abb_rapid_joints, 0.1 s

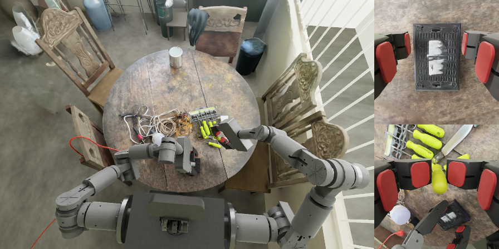R joints 47 82 100 95 7 25 39, 480 -191 154, 29 26 -92, -66 -65 -39, 2. L joints -132 -112 160 -90 -38 102 0, 323 -64 37, 0 -30 -95, -100 4 -2, 106. Camera 28 -24 1317, 40 2 -91, 8 -100 1
T_ROB_R: MoveAbsJ [47.0,82.1,99.5,95.1,6.8,25.1,39.2], vmax, fine, tool0;
T_ROB_R: g_MoveTo 2.5;
T_ROB_L: MoveAbsJ [-132.0,-112.0,160.4,-90.2,-37.6,101.7,0.2], vmax, fine, tool0;
T_ROB_L: g_MoveTo 106.0;

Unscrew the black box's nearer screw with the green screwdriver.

T_ROB_R: MoveAbsJ [49.1,94.2,95.0,87.4,13.4,38.7,54.2], vmax, fine, tool0;
T_ROB_R: g_MoveTo 0.0;
T_ROB_L: MoveAbsJ [-123.9,-98.9,156.9,-106.6,-35.9,96.3,3.9], vmax, fine, tool0;
